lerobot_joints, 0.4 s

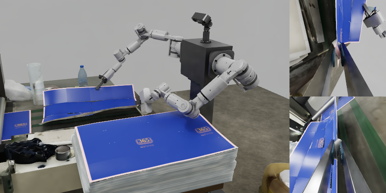R joints 6 32 -48 -63 18 -20 123, 572 -628 171, 76 28 -59, -8 -86 -51, 9. L joints -134 -103 -25 71 120 46 -56, 364 -207 160, 2 -86 -51, -6 -51 86, 9. Camera 985 1615 924, -32 -88 -34, -94 34 0
{"right_j1.pos": 5.9, "right_j2.pos": 32.2, "right_j3.pos": -48.4, "right_j4.pos": -62.9, "right_j5.pos": 17.8, "right_j6.pos": -20.1, "right_j7.pos": 123.0, "right_grip.pos": 10, "left_j1.pos": -134.1, "left_j2.pos": -102.9, "left_j3.pos": -25.5, "left_j4.pos": 71.0, "left_j5.pos": 119.5, "left_j6.pos": 46.4, "left_j7.pos": -55.8, "left_grip.pos": 10}

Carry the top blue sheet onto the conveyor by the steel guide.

{"right_j1.pos": 2.6, "right_j2.pos": 30.5, "right_j3.pos": -45.3, "right_j4.pos": -62.9, "right_j5.pos": 16.4, "right_j6.pos": -19.0, "right_j7.pos": 121.0, "right_grip.pos": 0, "left_j1.pos": -134.1, "left_j2.pos": -104.7, "left_j3.pos": -22.7, "left_j4.pos": 67.2, "left_j5.pos": 118.6, "left_j6.pos": 42.8, "left_j7.pos": -54.9, "left_grip.pos": 0}
